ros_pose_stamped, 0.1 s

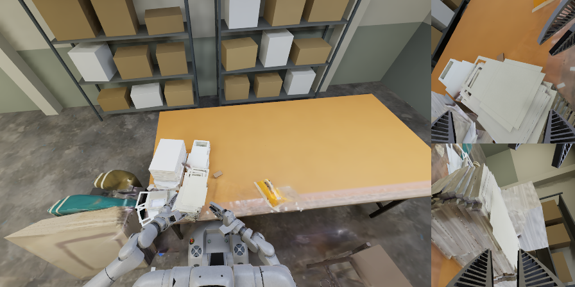R 419 16 169, 70 70 -17, 31 -8 95, 33. L 401 194 260, 71 -34 -62, -71 -36 -61, 119. Camera -42 -29 1333, 64 0 -77, -3 -100 -3
right_pose: {position: {x: 0.4190, y: 0.0164, z: 0.1692}, orientation: {x: 0.388, y: 0.659, z: 0.624, w: 0.160}}
right_gripper: {position: 0.0329}
left_pose: {position: {x: 0.4014, y: 0.1941, z: 0.2600}, orientation: {x: -0.706, y: 0.557, z: -0.427, w: 0.094}}
left_gripper: {position: 0.1193}

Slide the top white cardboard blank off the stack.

right_pose: {position: {x: 0.4239, y: 0.0225, z: 0.1635}, orientation: {x: 0.355, y: 0.662, z: 0.632, w: 0.191}}
right_gripper: {position: 0.0336}
left_gripper: {position: 0.1192}
